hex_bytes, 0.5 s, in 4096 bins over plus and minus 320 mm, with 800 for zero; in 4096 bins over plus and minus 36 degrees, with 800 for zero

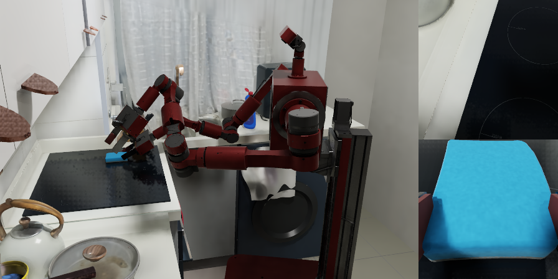R -398 697 1711, -86 49 -16, -18 0 98, 63. L -348 501 1316, -61 73 -31, -46 0 89, 92. Camera 723, 0 34 94, 100 0 0

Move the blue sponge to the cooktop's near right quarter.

8118017E9801809805009800800800800800800000
